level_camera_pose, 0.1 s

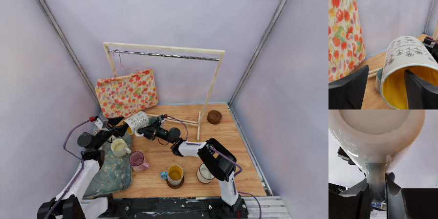R -145 599 375, -91 -27 32, -27 96 7, 17. L -230 560 413, 64 -20 74, 76 3 -64, 56. Camera 873, -2 75 66, 100 3 0
R464650344409473532473596507017 L443640353564480574576503436056

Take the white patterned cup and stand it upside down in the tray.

R464648343410470532472595509000 L442642353563482575576500436056
